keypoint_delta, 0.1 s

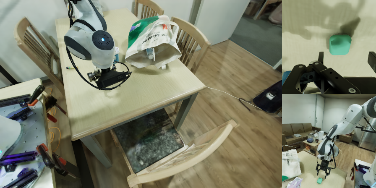R -214 538 548, -28 88 38, -84 -3 -54, 77. Camera 590, 0 78 63, 100 0 0

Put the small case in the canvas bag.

R501510507499498500507503504
